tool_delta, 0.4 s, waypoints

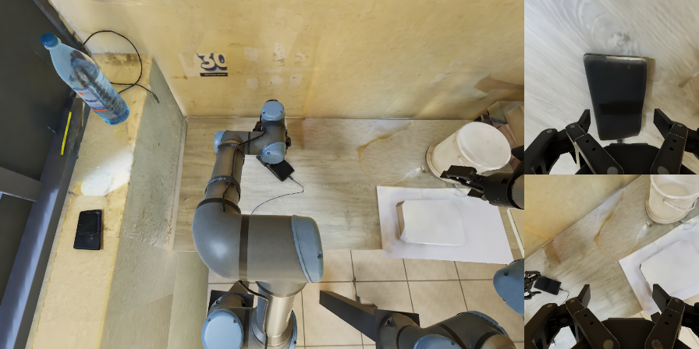R 545 605 196, 0 92 39, 85 20 -48, 87. L 90 953 409, 12 99 -13, 75 0 67, 87. Camera 991, 3 94 34, 100 -3 0

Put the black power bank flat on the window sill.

R490391587495489556500 L500500500500500500500
